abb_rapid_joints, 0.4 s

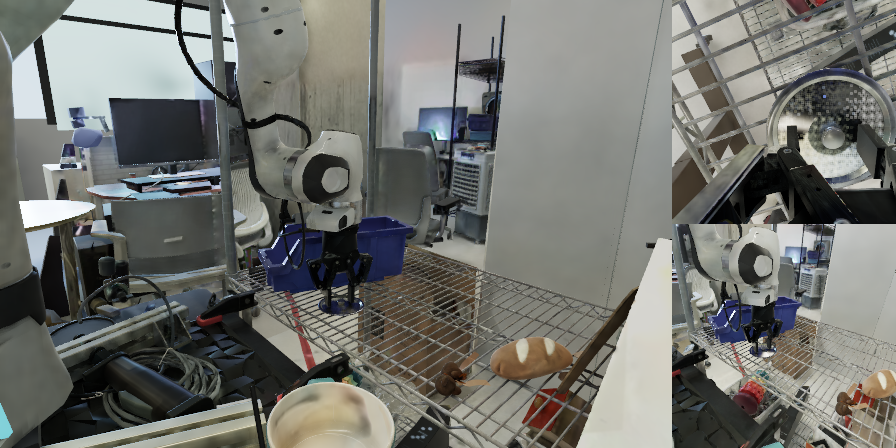R joints 14 40 0 -120 0 160 120, 548 136 -17, 0 1 -100, 96 -28 0, 47. Camera 73 -496 352, 57 78 -25, 80 -59 0
MoveAbsJ [13.7,40.2,0.2,-120.0,0.4,160.4,119.8], vmax, fine, tool0;
g_MoveTo 47.5;

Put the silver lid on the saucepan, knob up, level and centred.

MoveAbsJ [14.0,39.8,-0.1,-118.7,0.1,158.7,119.8], vmax, fine, tool0;
g_MoveTo 0.0;
